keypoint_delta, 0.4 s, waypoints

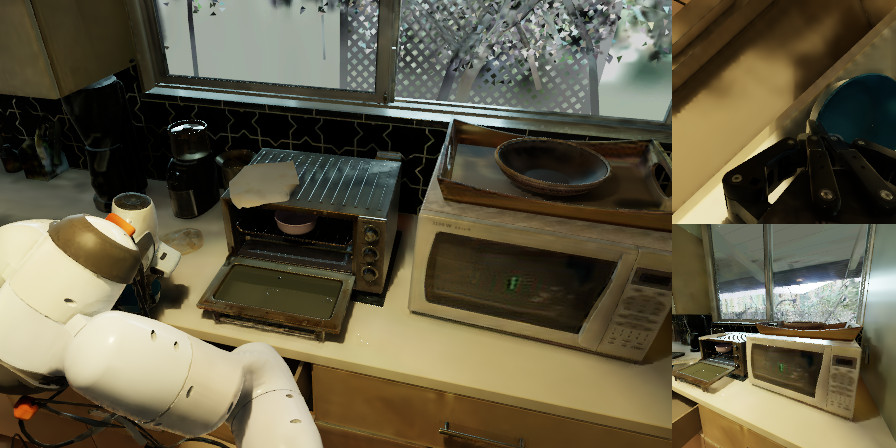R -474 823 881, -21 96 17, -53 -25 81, 3. Camera 862, 0 56 83, 100 0 0

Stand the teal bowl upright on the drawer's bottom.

R495475490500499497504503490
